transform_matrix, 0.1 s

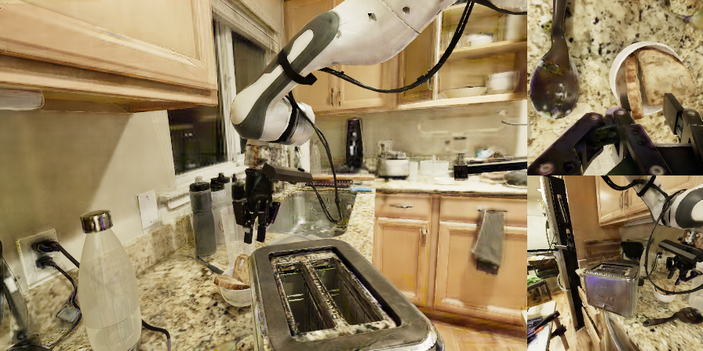R 664 -86 144, 3 24 -97, 23 94 24, 38. Camera 323 397 402, 52 -83 -18, -85 -52 -6
matrix: -0.973 0.227 0.033 0.664 0.228 0.943 0.243 -0.086 0.024 0.244 -0.970 0.144; gripper: 0.038

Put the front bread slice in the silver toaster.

matrix: -0.975 0.214 0.053 0.671 0.220 0.943 0.251 -0.087 0.004 0.257 -0.966 0.145
